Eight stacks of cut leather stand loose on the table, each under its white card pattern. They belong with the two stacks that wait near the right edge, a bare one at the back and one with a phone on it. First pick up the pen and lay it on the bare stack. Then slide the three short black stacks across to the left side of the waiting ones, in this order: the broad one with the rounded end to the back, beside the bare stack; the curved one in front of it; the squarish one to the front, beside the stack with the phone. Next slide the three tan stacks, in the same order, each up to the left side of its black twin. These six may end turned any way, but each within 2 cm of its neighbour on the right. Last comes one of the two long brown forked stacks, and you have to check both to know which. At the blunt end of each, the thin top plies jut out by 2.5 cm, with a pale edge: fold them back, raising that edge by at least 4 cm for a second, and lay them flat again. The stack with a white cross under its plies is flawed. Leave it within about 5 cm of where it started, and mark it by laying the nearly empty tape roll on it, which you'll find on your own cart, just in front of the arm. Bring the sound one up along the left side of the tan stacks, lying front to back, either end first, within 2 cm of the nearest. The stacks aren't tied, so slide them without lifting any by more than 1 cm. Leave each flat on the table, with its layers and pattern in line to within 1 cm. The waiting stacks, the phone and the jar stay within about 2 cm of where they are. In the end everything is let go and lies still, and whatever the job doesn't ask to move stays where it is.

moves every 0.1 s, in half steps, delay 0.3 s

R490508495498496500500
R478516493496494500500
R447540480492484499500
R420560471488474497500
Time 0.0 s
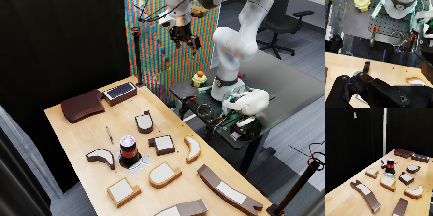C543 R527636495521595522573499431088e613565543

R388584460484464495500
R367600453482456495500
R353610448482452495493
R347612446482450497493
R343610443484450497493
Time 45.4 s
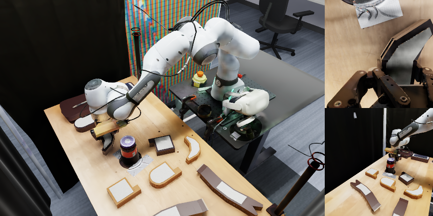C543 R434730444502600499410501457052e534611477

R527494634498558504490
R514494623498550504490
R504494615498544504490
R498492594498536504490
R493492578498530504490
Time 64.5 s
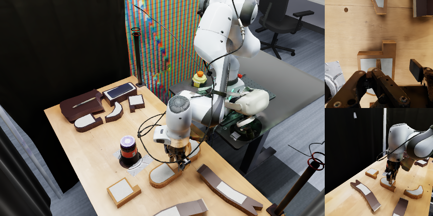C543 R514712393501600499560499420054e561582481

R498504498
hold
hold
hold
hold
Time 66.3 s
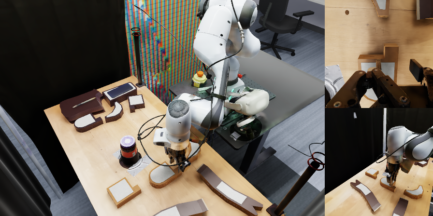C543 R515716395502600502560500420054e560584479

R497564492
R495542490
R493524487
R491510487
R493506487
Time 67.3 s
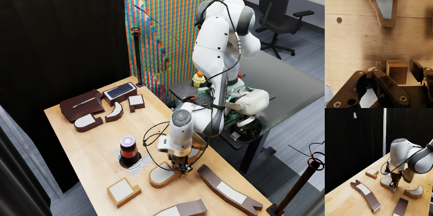C543 R518730397502600501561500421054e558588475

R498502498
hold
hold
hold
hold
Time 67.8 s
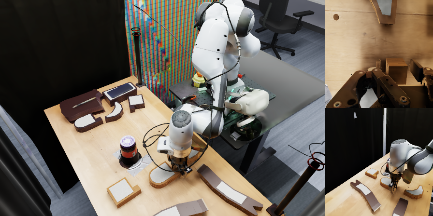C543 R517731396502600500561499421054e558589474

hold
R500498502502500500460
R502498502502500500460
R502498502500500500460
R502498502500500500460
R502498502500500500469
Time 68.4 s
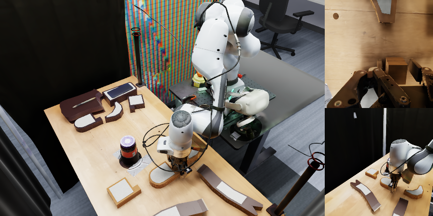C543 R517731396501600500561500421046e558589474

R502498502500500500471
R502498502500500500471
R502498502500500500471
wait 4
R501488512
R501478522500498500490
R497478552500494500490
R493478580500492500490
R491482604500488500490
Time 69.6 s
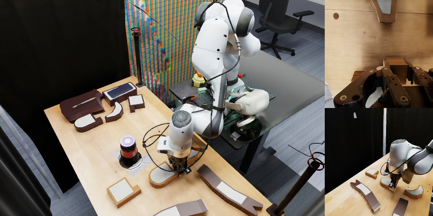C543 R517731396501600500561500421029e558588475

R490484616500488500490
R496486618498486500490
R500486616498488500490
R500488620498488502490
R500488624496490502490
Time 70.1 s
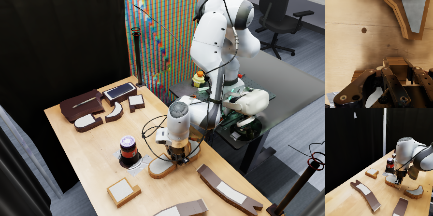C543 R515730410502600502563500422029e558583481

R489488630496492502490
R479490633496494502490
R459490628498498502490
R442492620498502502490
R421502601496504502490
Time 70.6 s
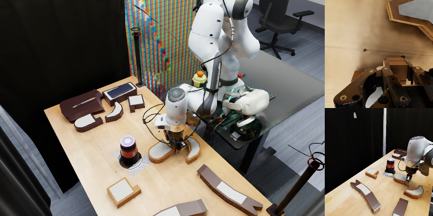C543 R514730431502600502566500425029e558577489

R404512586496504500490
R389514565496504500490
R379514546496506500490
R368516523496504500490
R365518509496504498490
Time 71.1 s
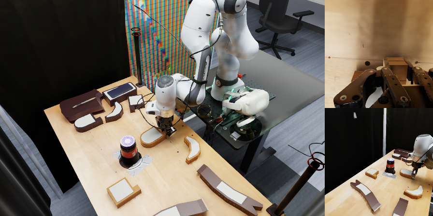C543 R502730452501600502563501423029e554575497

R362518497
R358518490
R357518486498500496490
R355520484
R353520480498500496490
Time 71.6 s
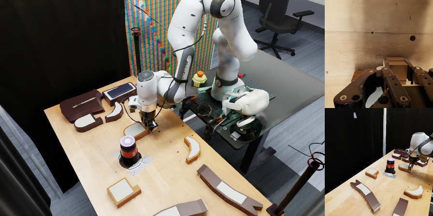C543 R480730459500600501560501420029e545580499

R353522478
R355520476496500498490
R357520476
R371516477
R383514476494498496490
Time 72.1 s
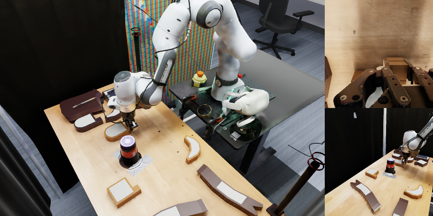C543 R456730458500600503559502419029e535589498

R405512478494498496490
R419510477494498496490
R439510478494498498490
R451510481494498498490
R467506482494498498490
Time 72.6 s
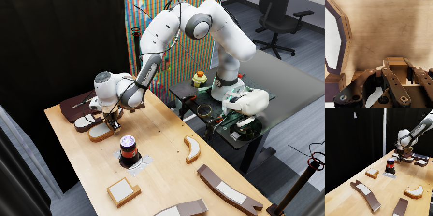C543 R436730457500600503558502419029e527599497

R477500484494496498490
R483500487494496498490
R487502489494496496490
R491504489494496496490
R491506489494498496490
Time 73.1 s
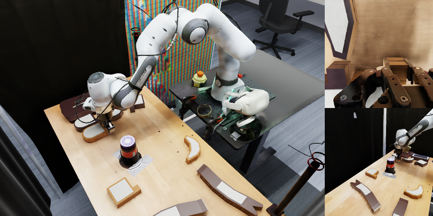C543 R431730456500600503558502418029e524604496

R491506489494498498490
R491508489494498498490
R493506491
R494506494
R496504496
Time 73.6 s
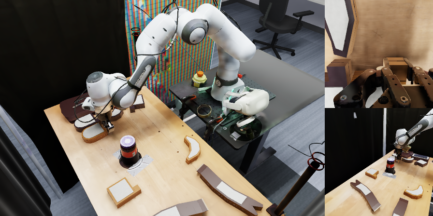C543 R430730456501600502558501418029e524604496

R498502498
hold
hold
hold
hold
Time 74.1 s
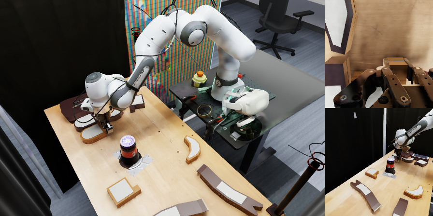C543 R429731455501600500559499419029e523606496

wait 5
R502498500502500500521
R502498500502500500521
R502498500502500500521
R502498500502500500514
hold
hold
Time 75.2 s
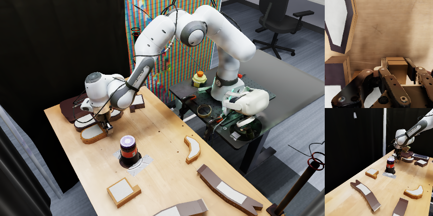C543 R429731455501600500559499419041e523606496

hold
hold
hold
hold
hold
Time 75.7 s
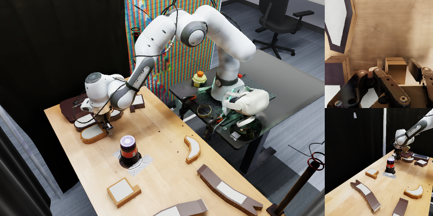C543 R429731455501600500559499419050e524606496

hold
R502484502
R504468504
R512430505
R520398507500498500500
R548396503500492500500
R576404497500486500500
R625440486500472500505
R664470475502460500505
R693492465500452500507
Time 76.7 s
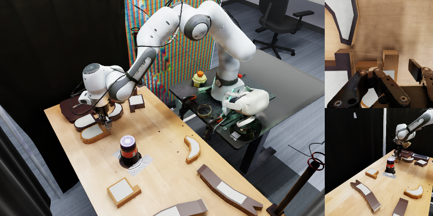C543 R430717454501600500559499420050e528598497

R705498462500446502500
R709498462498444504507
R709494466498444504500
R707490468498444504507
R702488469498444504500
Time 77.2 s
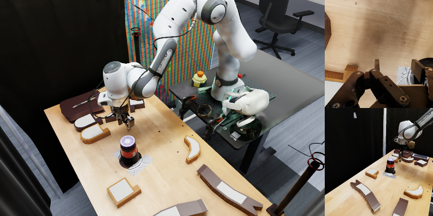C543 R458712446503600502576499435059e541583498

R699488467496444506506
R695488467496444506500
R693490467496444506507
R691490467496444506500
R675492468496448506505
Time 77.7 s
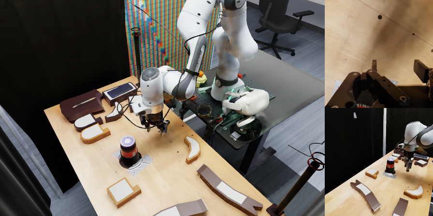C543 R495712437504600503592498462068e557572500

R660494469494450506500
R622512476494460506500
R589530484494468506500
R549540491496478504500
R520544495496488504500
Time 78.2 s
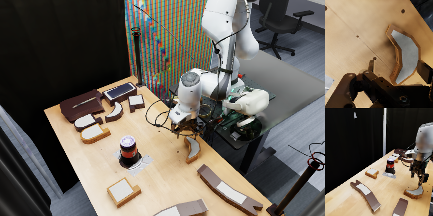C543 R530712429503600503600497491076e569567502

R507534492496494502500
R501524488496496502500
R499516488
R497510488496498502500
R495508486494498502500
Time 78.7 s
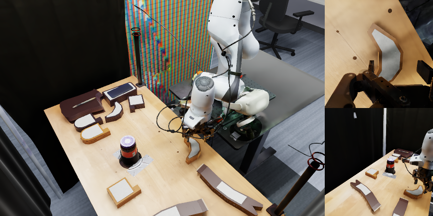C543 R539717429501600503600499501076e571567501

R495508486494498502500
R497508490
R498506496
R498504498
hold
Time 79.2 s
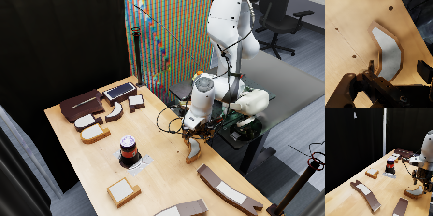C543 R539718428501600502600499502076e570568500

hold
R502498498
R504498498
hold
hold
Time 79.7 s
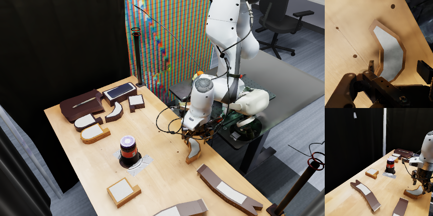C543 R538719428501600501600499502076e569568499

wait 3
R500514500
R500530500
R500554502
R498576502
R496576504
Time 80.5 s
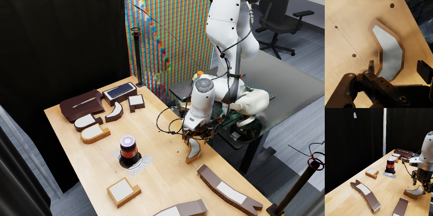C543 R539719428501600501600499503076e569569499

R496570502
R496546496
R497526492
R497512492
R494504494
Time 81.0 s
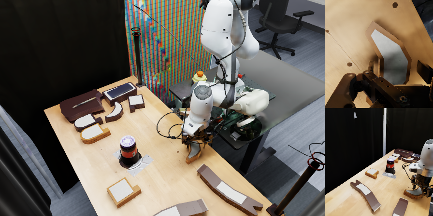C543 R539729429501600501600499503076e563573494

R494502496
R496504498
R498504498
hold
hold
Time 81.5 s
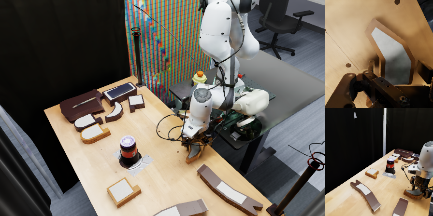C543 R539731428501600501600499503076e562574491

hold
hold
hold
hold
R500498500500500500460
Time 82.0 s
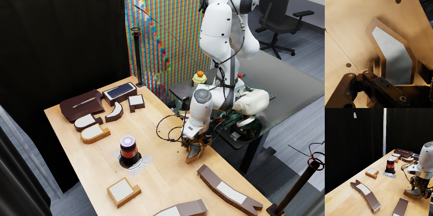C543 R539731428501600501600499503076e562575491

R500498502500500500460
R500498502500500500460
R500498502500500500460
R500498502500500500460
R500498502500500500460
R500498502500500500460
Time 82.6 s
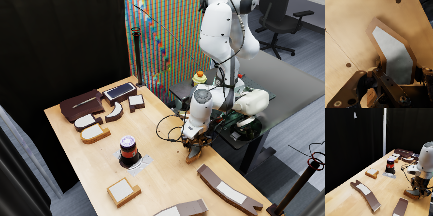C543 R539731428501600501600499503052e562575491

R500498502
R500500502
R500500502
R500498502
R492496505
R483492511500502500490
R456494523500506500490
R433498536500508500490
R409500548500510500490
R392504555500512500490
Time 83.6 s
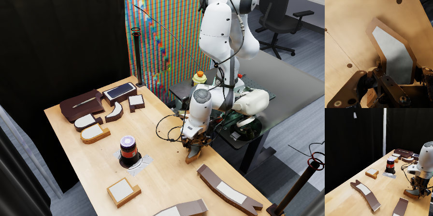C543 R538731428501600501600499502052e561575491

R384504556500512500490
R382504554500512498490
R384506550500512498490
R386506549500512496490
R388508549500514496490
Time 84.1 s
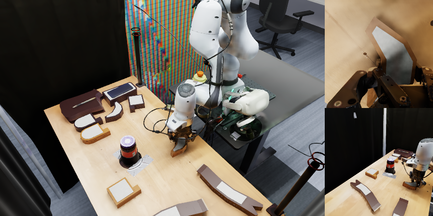C543 R520731438499600501600501493052e556575495

R388508549500514494490
R388508549500514494490
R388508549500512494490
R387508547500512494490
R387508547498512494490
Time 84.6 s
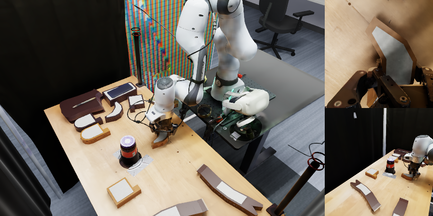C543 R498731449498600501598502483052e549577499

R387508547498514494490
R385510546498514494490
R389510543498512494490
R391508539498512494490
R406508532498510494490
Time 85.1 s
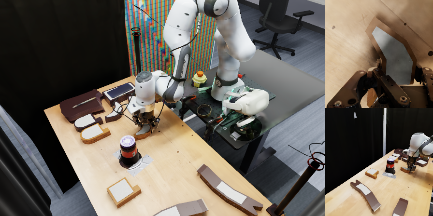C543 R477731460498600501596502473052e541581503

R416506524498508494490
R433506516496506494490
R445506510496504494490
R460504505496504494490
R470504502496502494490
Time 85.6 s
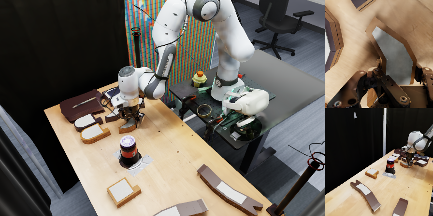C543 R458731470499600502594502465052e534585506

R482500497496500494490
R492496493496498494490
R497496492496498496490
R501498490496498496490
R501498490496498496490
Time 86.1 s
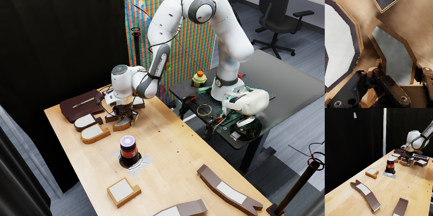C543 R452731472499600502592502462052e531588507

R501498490496498496490
R501498490496498496490
R501498490496498496490
R501498492
R501500492
R500500494
R502502494
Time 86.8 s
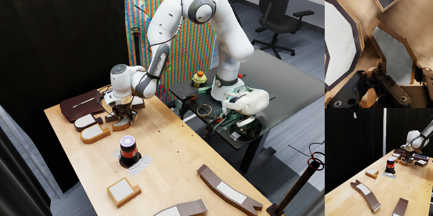C543 R451731472500600501593501462052e531588507

R502502496
hold
hold
hold
hold
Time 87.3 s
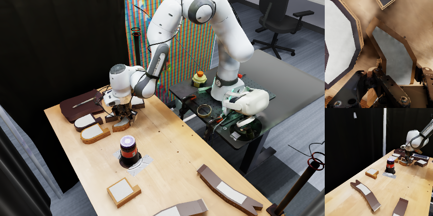C543 R451731471501600501593500463052e531588507

R500500500500500500522
R500500500500500500522
R500500500500500500522
R500500500500500500515
R500500500500500500505
hold
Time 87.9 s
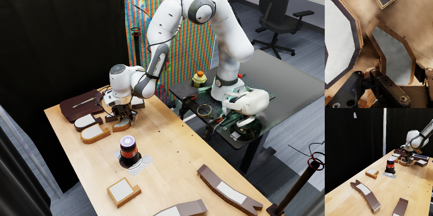C543 R451731471501600501593500463063e531588507

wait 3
R500500502
R500500500
R500500500
R500486502
R500470502
R502426498
R504386496500502500500
R512350469500506500500
R522332443500510500500
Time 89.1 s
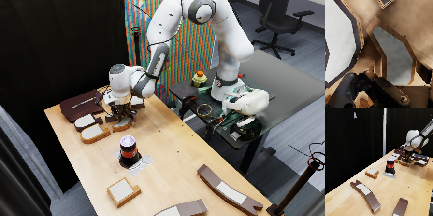C543 R451730471501600501593500463074e532587507

R532334408500516500500
R538346384500522500500
R541368362502526500493
R540386354502528500493
R537416344502530500493
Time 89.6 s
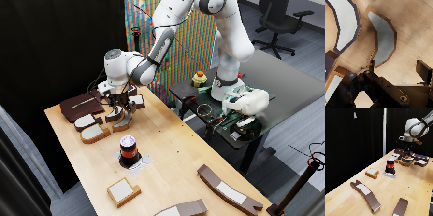C543 R452705461501600500592499460074e541579508

R531438336502532500500
R527468329502534500495
R522494323502536500500
R516526321502536500494
R512550320504534500500
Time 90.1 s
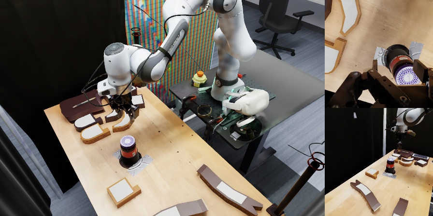C543 R461685431502600500585499447065e548577501

R508578328504534502500
R501596334506532502500
R496610347506530504500
R489614359506528506500
R482606387505524508495
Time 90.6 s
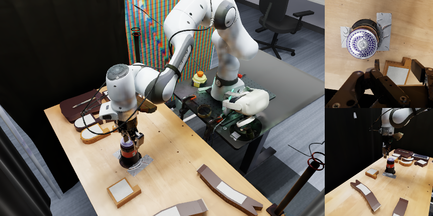C543 R470689398504600498573496432059e544589486

R478594408505520508495
R472572442505514508500
R468550466505510508500
R467526484505508510500
R468510494505506510500
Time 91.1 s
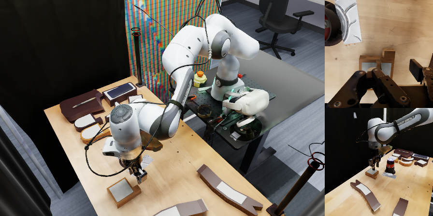C543 R474709375506600499564495423054e540611471

R472500500505506510500
R478496503505506510500
R480496505505506510500
R482498505505504508500
R486500505504504506500
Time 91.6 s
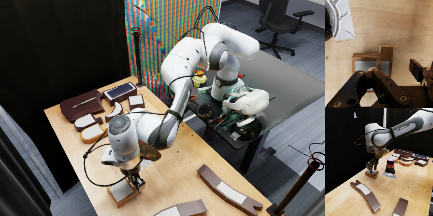C543 R473714371506600498563495422054e539621467

R490502501
R494504502
R496502502
hold
hold
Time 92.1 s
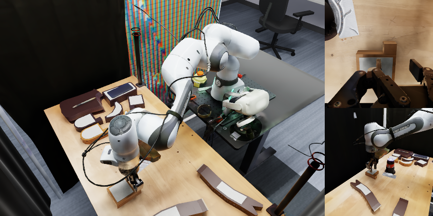C543 R471713372502600500561499421054e539622467

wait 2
R512510507
R523520516
R532544524
R542562531
R534568528
R524570524
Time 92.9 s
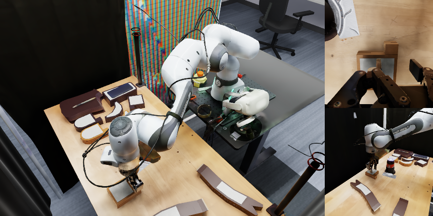C543 R471716372502600500561499421054e539622467

R513554517
R503544508
R500528504
R500516500
R500506500
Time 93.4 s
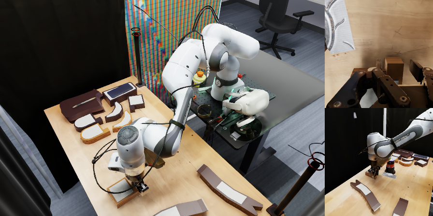C543 R475728375502600501561499421054e539622467

hold
hold
hold
hold
hold
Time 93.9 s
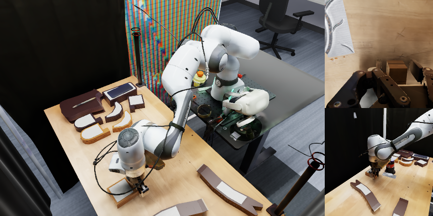C543 R475731376502600501561499421054e539623466

R502500504
R502498504
R502496504
R502496502
R502494502
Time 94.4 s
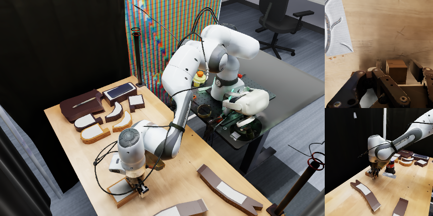C543 R475731375502600500561499421054e539623466

R502494502502500500460
R500496502502500500460
R502498502502500500460
R502500502502500500460
R502500502502500500470
R502500502502500500472
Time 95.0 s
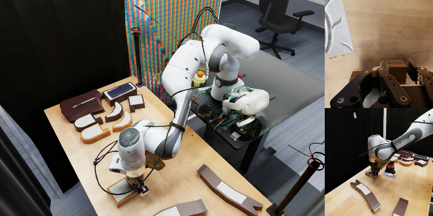C543 R475731375501600500561499421035e539623466

R502500502502500500472
R502500502502500500472
hold
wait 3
R510488507
R517478513500498500490
